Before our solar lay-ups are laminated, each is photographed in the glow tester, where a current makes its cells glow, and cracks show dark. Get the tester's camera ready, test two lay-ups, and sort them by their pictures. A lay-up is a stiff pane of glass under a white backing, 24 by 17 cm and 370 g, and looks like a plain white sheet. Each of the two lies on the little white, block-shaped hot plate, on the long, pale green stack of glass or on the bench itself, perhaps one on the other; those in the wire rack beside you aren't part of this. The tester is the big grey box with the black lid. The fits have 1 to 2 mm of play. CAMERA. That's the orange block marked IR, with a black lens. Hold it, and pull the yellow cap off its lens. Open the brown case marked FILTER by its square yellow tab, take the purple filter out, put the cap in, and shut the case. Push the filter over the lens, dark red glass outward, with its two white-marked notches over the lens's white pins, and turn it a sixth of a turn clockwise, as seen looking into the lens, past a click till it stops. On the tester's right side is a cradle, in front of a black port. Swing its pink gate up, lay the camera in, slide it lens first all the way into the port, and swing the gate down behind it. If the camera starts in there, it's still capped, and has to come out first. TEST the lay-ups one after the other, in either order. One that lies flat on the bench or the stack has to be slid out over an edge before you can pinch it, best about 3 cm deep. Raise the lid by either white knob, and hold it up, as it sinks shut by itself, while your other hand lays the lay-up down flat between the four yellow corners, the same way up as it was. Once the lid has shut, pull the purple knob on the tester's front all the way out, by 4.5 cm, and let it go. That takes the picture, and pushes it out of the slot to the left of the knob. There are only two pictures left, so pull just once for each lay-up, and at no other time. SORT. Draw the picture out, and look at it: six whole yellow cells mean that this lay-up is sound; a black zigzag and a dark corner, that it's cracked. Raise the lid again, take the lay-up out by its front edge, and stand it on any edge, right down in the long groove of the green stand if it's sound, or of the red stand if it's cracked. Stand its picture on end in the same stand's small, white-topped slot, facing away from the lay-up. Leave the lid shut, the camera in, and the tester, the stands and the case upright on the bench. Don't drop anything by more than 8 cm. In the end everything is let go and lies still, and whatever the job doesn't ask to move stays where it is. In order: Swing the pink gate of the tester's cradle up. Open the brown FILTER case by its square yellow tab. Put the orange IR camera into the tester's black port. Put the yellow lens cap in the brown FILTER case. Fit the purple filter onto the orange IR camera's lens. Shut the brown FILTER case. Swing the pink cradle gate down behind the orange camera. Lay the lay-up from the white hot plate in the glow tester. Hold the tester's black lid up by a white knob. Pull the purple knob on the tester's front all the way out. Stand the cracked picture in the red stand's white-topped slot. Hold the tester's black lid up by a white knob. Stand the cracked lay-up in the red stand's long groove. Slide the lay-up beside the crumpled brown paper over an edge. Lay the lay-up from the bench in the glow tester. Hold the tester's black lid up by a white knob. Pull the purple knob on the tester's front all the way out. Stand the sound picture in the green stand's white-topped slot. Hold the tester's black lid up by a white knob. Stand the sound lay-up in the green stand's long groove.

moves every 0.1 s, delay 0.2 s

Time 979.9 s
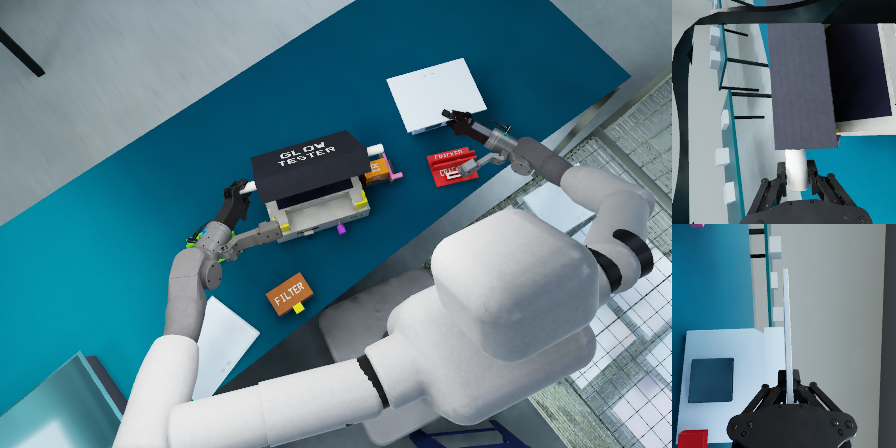C573 R577782413415500553500400500005e653723326 L452749347525544586516586452023e440673224

hold
R500492500
R500483500
R504486485502498499495
R507494469503496498495
R507502470502496497495
R500503469501497498495
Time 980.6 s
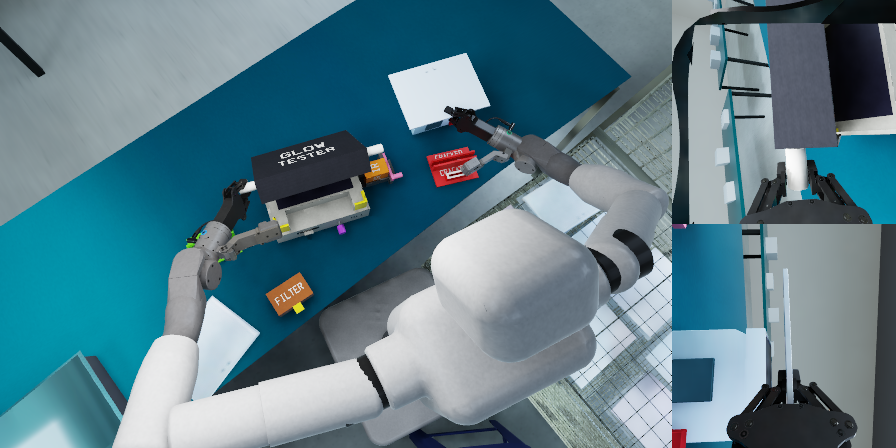C573 R578775410415498552500400497005e658720324 L451749347525544586516586452023e440673224

R494502465502498499495
R491504459501497499495
R494505473
R494503474
